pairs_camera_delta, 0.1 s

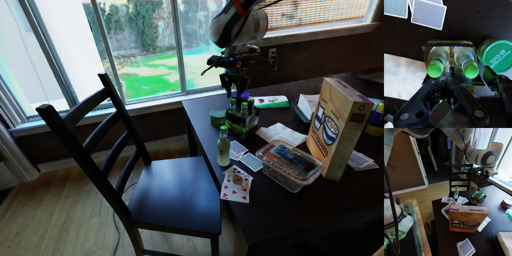R 182 -137 807, 10 85 51, -68 -32 66, 47. Camera 514, -8 -84 -53

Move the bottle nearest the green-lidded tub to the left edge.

position x=-1 y=+7 z=+12 rotation rx=+1.1 ry=-0.2 rz=+0.9 grip=+1
